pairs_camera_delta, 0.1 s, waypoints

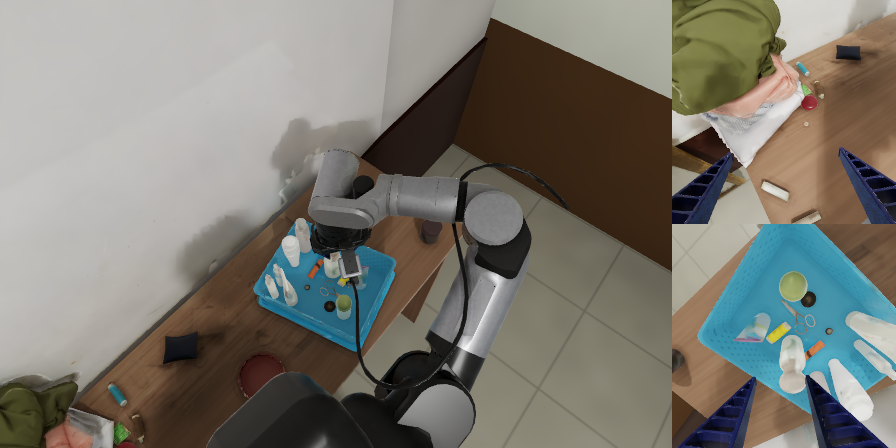R 10 69 981, 8 51 86, -97 24 -5, 51. L -471 577 668, -25 -37 89, 94 -29 15, 103. Camera 1063, -2 -50 -87

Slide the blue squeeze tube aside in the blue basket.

R: position x=+46 y=+7 z=+4 rotation rx=-1.8 ry=+0.9 rz=+0.8 grip=+2
